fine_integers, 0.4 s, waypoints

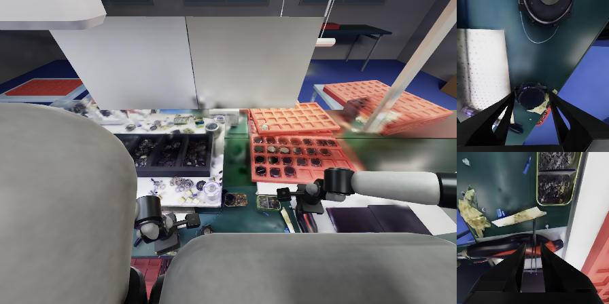R 330 -213 51, 0 2 -100, 99 -10 0, 26. L 235 256 16, -1 0 -100, -94 -35 1, 61. Base. Camera 65 60 634, 69 0 -72, 0 -100 0
32993,-21285,5095,-23218,-20943,-247,2563,23511,25593,1589,25718,-17924,-177,6104,0,0,0

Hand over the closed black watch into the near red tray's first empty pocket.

33134,-21613,4999,-23272,-20979,-223,2618,23520,25584,1601,25718,-17899,-176,6050,0,0,0
